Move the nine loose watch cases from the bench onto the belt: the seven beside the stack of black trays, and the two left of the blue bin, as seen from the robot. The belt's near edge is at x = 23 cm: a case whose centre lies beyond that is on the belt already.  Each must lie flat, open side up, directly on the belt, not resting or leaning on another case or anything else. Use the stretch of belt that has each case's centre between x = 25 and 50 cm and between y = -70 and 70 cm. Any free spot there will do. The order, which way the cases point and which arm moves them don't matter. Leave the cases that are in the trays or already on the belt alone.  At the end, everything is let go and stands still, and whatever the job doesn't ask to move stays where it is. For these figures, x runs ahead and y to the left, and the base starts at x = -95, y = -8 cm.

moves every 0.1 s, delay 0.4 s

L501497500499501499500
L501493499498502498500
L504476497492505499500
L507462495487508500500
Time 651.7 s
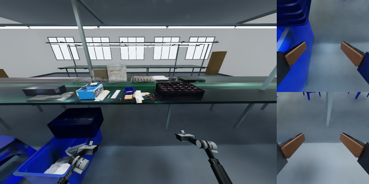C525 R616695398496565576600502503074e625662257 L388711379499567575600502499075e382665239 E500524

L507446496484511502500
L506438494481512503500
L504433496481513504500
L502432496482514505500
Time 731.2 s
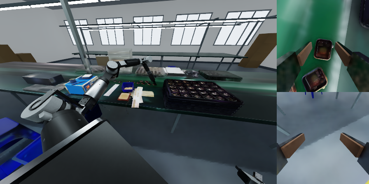C532 R694696290546565561578502438074e610664177 L555605459552585503506500400050e454539399 E540533

L447443497500473502509
L435448496499466503509
L431462496499465503509
L431474496499465503506
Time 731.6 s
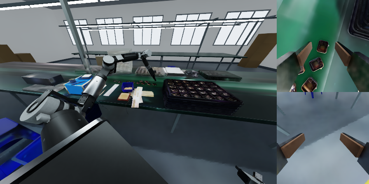C532 R694696290546565561578502438074e610664177 L549588459551586509518499402050e448527396 E540533

L432487495498464502507e475455462
L433495495498464502506e484460461
L439497495498469502506
L448498496499473501500
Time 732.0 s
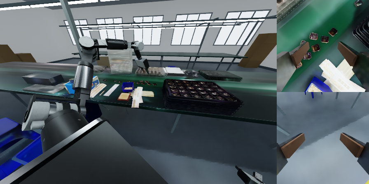C532 R694696290546565561578502438074e610664177 L521571457536588530565499424063e427502386 E540533

L468499498499483501500
L485498499499493501500
L495500499
hold
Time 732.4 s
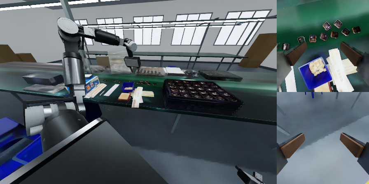C532 R694696290546565561578502438074e610664177 L494569455515590540594499466073e419487373 E540533

hold
hold
hold
hold
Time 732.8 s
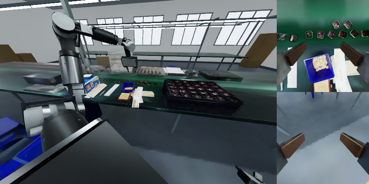C532 R694696290546565561578502438074e610664177 L487569455510591541597500477073e419484369 E540533

hold
hold
hold
hold
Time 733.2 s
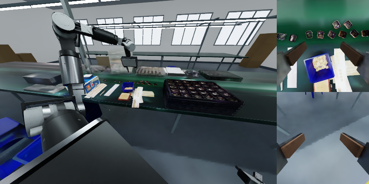C532 R694696290546565561578502438074e610664177 L487569455510591541597500477073e419484369 E540533

hold
hold
hold
hold
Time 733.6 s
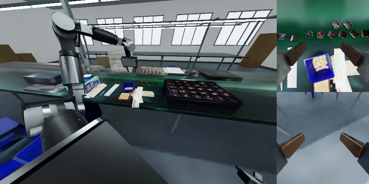C532 R694696290546565561578502438074e610664177 L487569455510591541597500477073e419484369 E540533

done
